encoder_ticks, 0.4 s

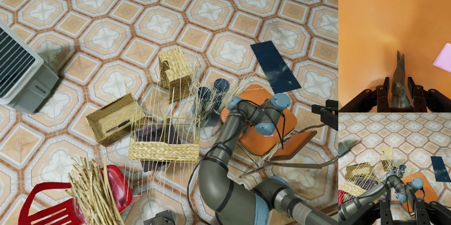R joints -79 -60 -66 -109 85 9, 279 -332 1067, 60 0 -80, -1 -100 0, 40. L joints -140 -135 -60 -76 91 23, 392 -462 470, 0 0 -100, -96 -27 0, 42. Camera 241 98 1487, 33 -11 -94, -32 -95 0
1148,1365,1301,807,3010,2148,40,450,508,1368,1184,3089,2312,42

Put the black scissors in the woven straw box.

1148,1365,1301,807,3010,2148,40,450,507,1368,1184,3089,2312,2
